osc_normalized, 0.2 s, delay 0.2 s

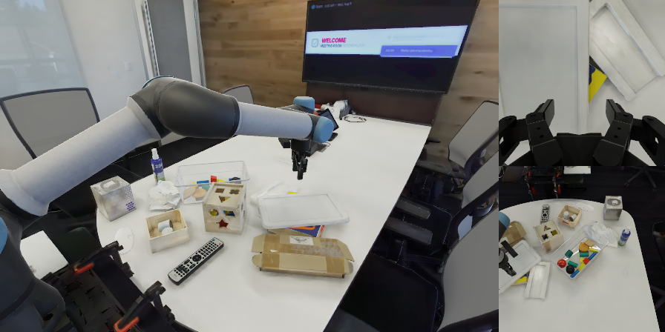R 876 -96 170, 0 1 -100, 71 70 0, 62. Camera 65 -487 651, 70 55 -46, 62 -79 -1

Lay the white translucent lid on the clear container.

[-0.002, 0.007, -0.080, 0.000, 0.000, 0.000, 0.15]
